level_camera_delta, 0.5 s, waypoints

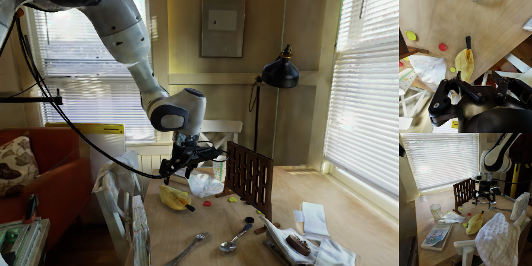R -82 368 803, -20 95 23, -78 0 -63, 88. Camera 494, 0 23 97, 100 -1 0

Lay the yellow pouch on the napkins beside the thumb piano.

R510524523503498503499
